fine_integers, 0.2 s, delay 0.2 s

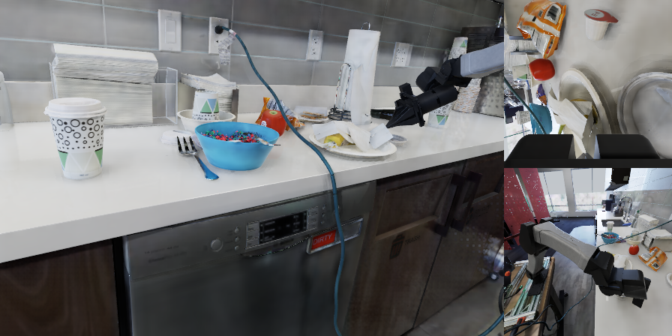R 455 -114 64, 63 58 -51, -34 -39 -86, 0. Camera 133 801 234, 63 -70 -35, -72 -69 8
45497,-11446,6442,-19962,8102,-5259,0

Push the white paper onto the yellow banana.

45301,-11935,7387,-19501,7934,-5422,0
